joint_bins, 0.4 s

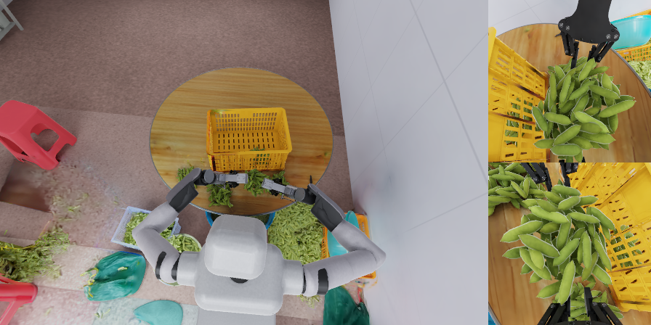R joints 44 62 -59 -112 22 32 28, 464 -112 136, 49 51 -71, 87 -26 42, 17. L joints -35 39 43 -104 8 31 -56, 477 44 142, 38 -57 -73, -90 -5 -43, 17. Camera -107 -1 1309, 51 2 -86, 9 -100 2

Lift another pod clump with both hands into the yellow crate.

134 133 133 123 132 131 135 64 122 129 126 120 128 138 123 64
